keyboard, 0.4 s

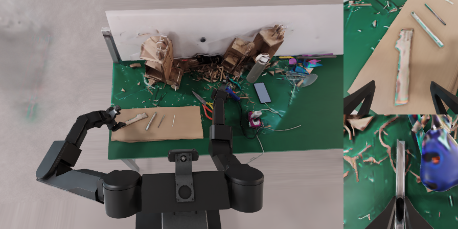R 312 1117 643, 17 87 45, 94 0 -35, 11. L -285 1041 449, 57 75 33, 50 -1 -86, 79. Camera 1130, 0 91 42, 100 0 0

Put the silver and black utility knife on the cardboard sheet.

R> a9 r35 s8 x11 L> z2
